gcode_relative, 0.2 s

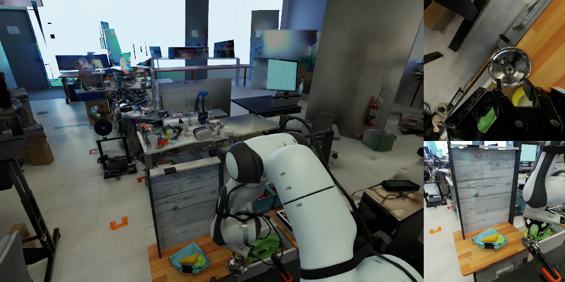R 498 -35 73, 1 -4 -100, 76 65 -2, 39. Camera -129 317 997, 85 -30 -43, -33 -94 0

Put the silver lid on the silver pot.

G91 G1 X-2.2 Y1.4 Z-19.2 A0.0 B0.0 C0.0 S39.3
